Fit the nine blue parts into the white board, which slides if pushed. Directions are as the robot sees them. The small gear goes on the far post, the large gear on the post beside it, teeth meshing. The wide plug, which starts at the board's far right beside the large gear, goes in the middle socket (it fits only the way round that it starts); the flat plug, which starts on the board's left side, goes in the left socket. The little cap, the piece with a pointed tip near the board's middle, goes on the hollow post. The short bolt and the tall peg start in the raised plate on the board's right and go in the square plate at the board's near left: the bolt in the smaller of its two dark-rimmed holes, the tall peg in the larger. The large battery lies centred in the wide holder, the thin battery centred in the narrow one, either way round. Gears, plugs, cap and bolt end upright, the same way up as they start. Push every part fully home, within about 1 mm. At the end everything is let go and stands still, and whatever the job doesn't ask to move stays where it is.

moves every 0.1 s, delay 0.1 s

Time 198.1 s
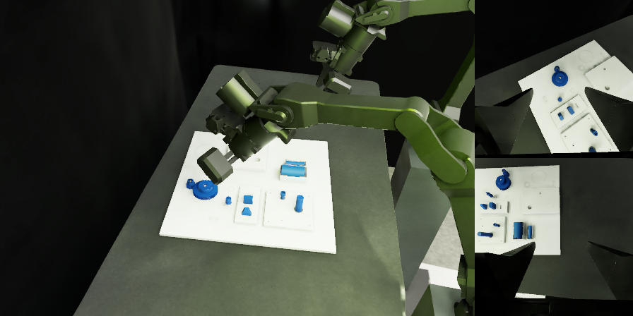C540 R552632472458591505512500599086 L491636409451580535559501580086

L506498495499500499500
L506499496
L506499496
L506500496
L505499496499500499500
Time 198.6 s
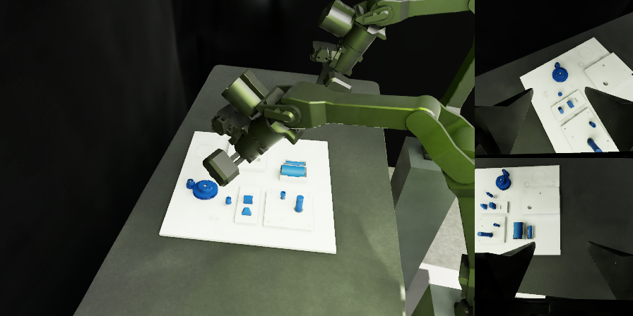C540 R552632472458591505512500599086 L494636407452580535559501580086

L505500496
L504498497
L504499496
L504500497
L504500497
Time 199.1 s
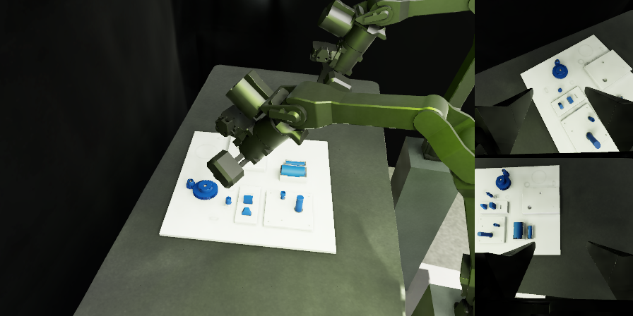C540 R552632472458591505512500599086 L496635405452581534559501580086

L503499498500501499500
L503499497
L503499497
L504500497
L504500497
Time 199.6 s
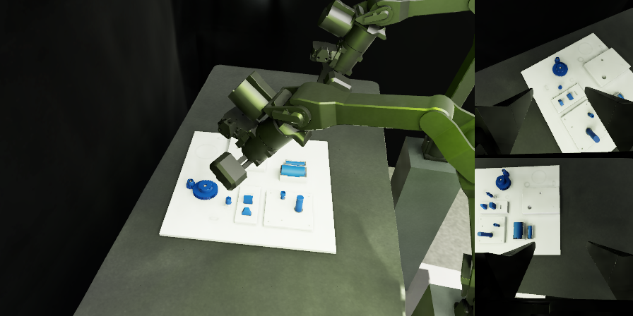C540 R552632472458591505512500599086 L498635403453582534560501580086

L504500497499500499500
L503499498
L501499499
hold
hold
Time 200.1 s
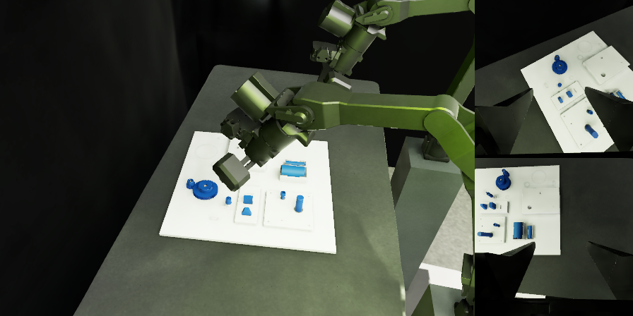C540 R552632472458591505512500599086 L499635402454582534560500580086

hold
hold
hold
hold
hold
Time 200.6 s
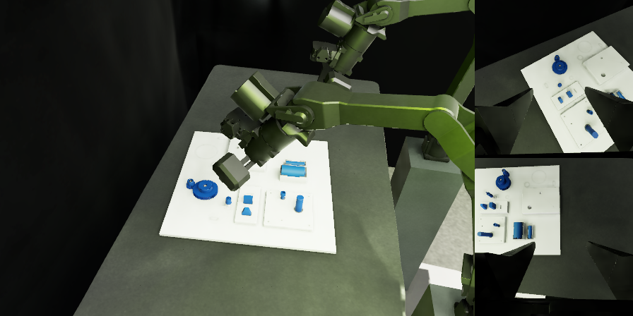C540 R552632472458591505512500599086 L499635402454582534560501580086

hold
hold
hold
hold
hold
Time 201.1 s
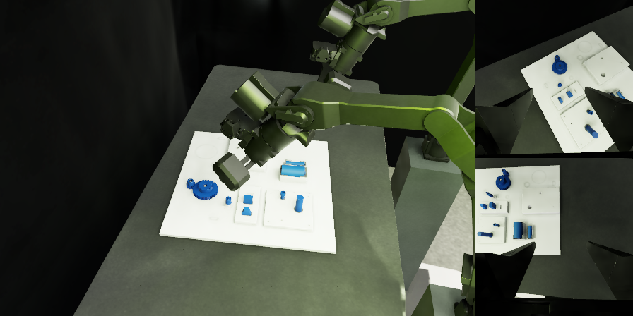C540 R552632472458591505512500599086 L499635402454582534560501580086

done
